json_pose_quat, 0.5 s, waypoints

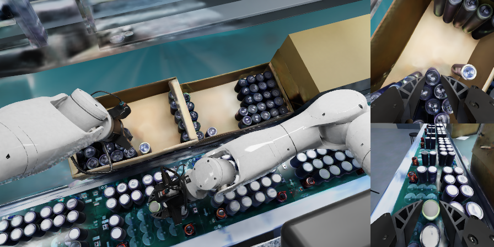R 229 188 69, 0 74 -67, 100 0 0, 35. L 446 218 182, 28 -18 -94, -85 -51 -15, 44. Camera 98 129 834, 44 -14 -89, -31 -95 0
{"right": {"position": [0.229, 0.188, 0.069], "rotation": [0.288, -0.646, -0.647, -0.285], "gripper": 0.035}, "left": {"position": [0.446, 0.218, 0.182], "rotation": [0.008, 0.852, -0.496, 0.169], "gripper": 0.044}}

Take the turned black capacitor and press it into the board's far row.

{"right": {"position": [0.230, 0.187, 0.062], "rotation": [0.287, -0.647, -0.647, -0.285], "gripper": 0.000}, "left": {"position": [0.449, 0.218, 0.176], "rotation": [0.006, 0.852, -0.495, 0.172], "gripper": 0.042}}
